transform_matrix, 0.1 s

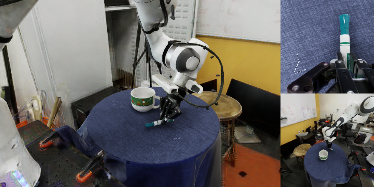R 524 -126 30, -36 22 -91, 48 88 2, 17. Camera -44 -475 501, 69 57 -46, 62 -78 -3
matrix: -0.800 0.482 -0.358 0.524 0.429 0.876 0.221 -0.126 0.420 0.024 -0.907 0.030; gripper: 0.017

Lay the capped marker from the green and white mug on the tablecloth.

matrix: -0.811 0.472 -0.346 0.532 0.433 0.881 0.188 -0.135 0.394 0.003 -0.919 0.015; gripper: 0.000
